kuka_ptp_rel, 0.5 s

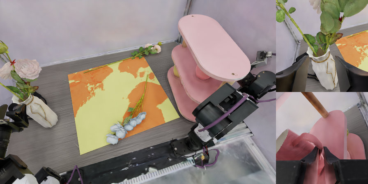R joints -73 71 30 59 -76 56, 240 -488 255, 100 7 7, 10 -78 -62, 9. L joints 39 20 25 4 47 5, 238 343 285, 99 -14 10, -11 -97 -20, 49. Camera -124 -3 736, 55 -15 -82, -28 -96 0

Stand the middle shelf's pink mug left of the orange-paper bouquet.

R: PTP_REL {A1 0.03, A2 -0.26, A3 0.29, A4 -1.04, A5 -0.05, A6 -0.96}
R: GRIP(0.0)
L: GRIP(50.0)
